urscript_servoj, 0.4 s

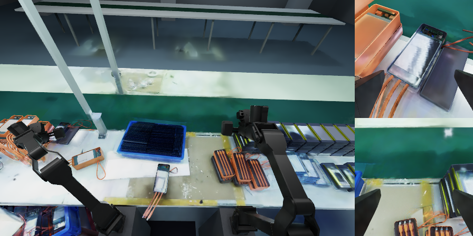R joints 0 71 74 -45 -1 1, 354 -267 277, 75 2 -66, 0 -100 -2, 86. L joints 56 138 117 -25 24 22, 406 746 85, 68 30 -67, 41 -91 1, 85. Camera -102 30 815, 68 -2 -73, 1 -100 3
servoj([0.0054, 1.2321, 1.3001, -0.7852, -0.0107, 0.0154]) # right
rq_move(0) # right
servoj([0.9741, 2.4157, 2.0341, -0.4332, 0.4121, 0.3792]) # left
rq_move(2) # left

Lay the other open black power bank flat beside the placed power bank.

servoj([0.9804, 2.5076, 2.1730, -0.4689, 0.4090, 0.3652]) # left
rq_move(1) # left
